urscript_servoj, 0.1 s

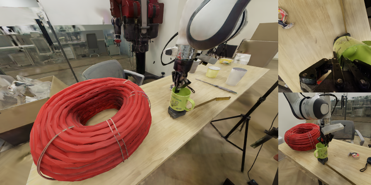R joints -8 24 7 -129 -8 153 -58, 538 2 137, 0 0 -100, -90 43 0, 6. Camera 303 370 408, 70 -42 -58, -53 -85 -4
servoj([-0.1368, 0.4166, 0.1264, -2.2588, -0.1341, 2.6697, -1.0177])
rq_move(236)

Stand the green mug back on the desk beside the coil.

servoj([-0.1445, 0.4068, 0.1344, -2.2694, -0.1226, 2.6712, -1.0284])
rq_move(255)
